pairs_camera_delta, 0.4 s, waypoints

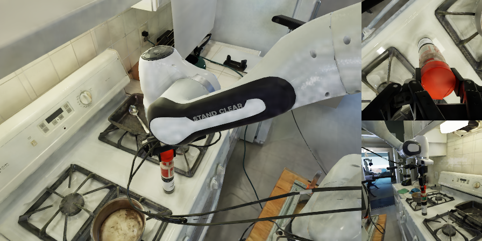R -44 106 707, 1 71 70, -92 29 -27, 44. Camera 783, 0 -70 -71

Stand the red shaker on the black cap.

position x=-1 y=+3 z=+6 rotation rx=+0.9 ry=-0.6 rz=+0.0 grip=-40
